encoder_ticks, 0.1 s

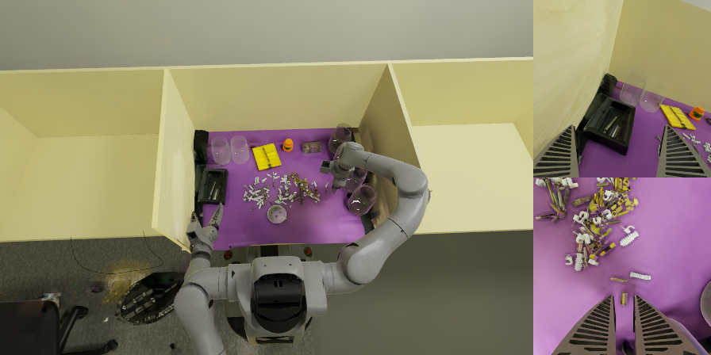R joints 44 -53 -139 -101 53 -50 39, 482 -326 31, 0 -1 -100, 92 -39 0, 27. L joints 142 -18 -10 -168 -17 31 -11, 348 265 157, 92 1 -39, 14 -94 30, 119. Camera -121 33 1352, 46 -2 -89, -4 -100 0
2554,1447,472,903,2656,1482,2496,27,3665,1842,1933,141,1855,2405,1922,119

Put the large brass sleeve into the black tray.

2544,1443,472,911,2653,1495,2494,22,3665,1842,1933,141,1855,2405,1922,119
